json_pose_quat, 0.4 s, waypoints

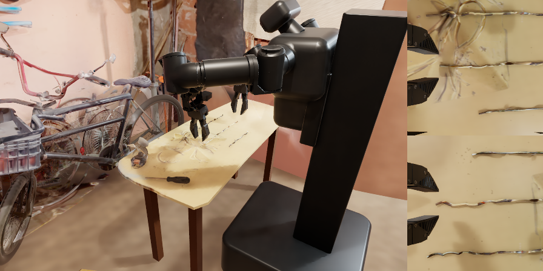R 351 -262 48, 1 17 -99, 100 -4 0, 42. L 353 124 65, -1 -11 -99, -100 4 0, 42. Camera -331 1094 765, 49 -71 -50, -83 -56 0
{"right": {"position": [0.351, -0.262, 0.048], "rotation": [0.057, -0.720, -0.689, -0.062], "gripper": 0.042}, "left": {"position": [0.353, 0.124, 0.065], "rotation": [0.042, 0.691, -0.720, 0.038], "gripper": 0.042}}

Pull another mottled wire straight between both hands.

{"right": {"position": [0.354, -0.288, 0.112], "rotation": [0.075, -0.703, -0.704, -0.075], "gripper": 0.060}, "left": {"position": [0.354, 0.146, 0.129], "rotation": [0.076, 0.706, -0.701, 0.070], "gripper": 0.060}}
